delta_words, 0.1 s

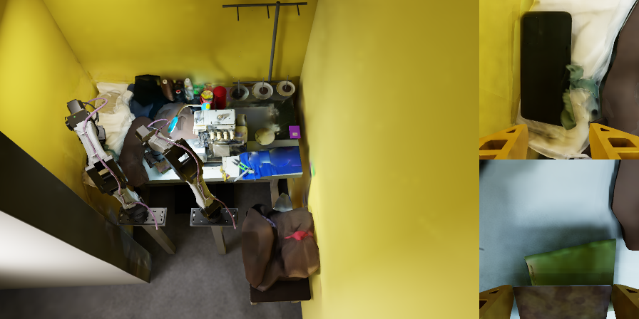R -377 1385 703, -10 99 11, 84 2 55, 65. L -621 1219 722, -21 95 23, 97 17 20, 39. Camera 1421, -1 89 45, 100 1 0

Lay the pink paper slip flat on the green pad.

R right 4 down 27 away 1 cw 1 tipright 2 close 7 L right 0 close 1
